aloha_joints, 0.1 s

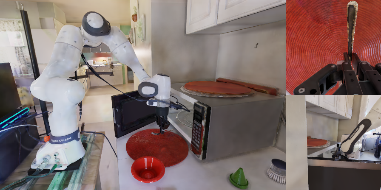R joints 59 27 -45 -134 37 148 149, 499 91 81, 1 0 -100, 30 -95 1, 11. Camera 276 -637 526, 15 95 -27, 99 -16 -2
[1.028, 0.479, -0.784, -2.332, 0.652, 2.585, 2.593, 0.13]

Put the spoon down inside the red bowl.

[1.051, 0.449, -0.803, -2.355, 0.627, 2.571, 2.623, 0.00]
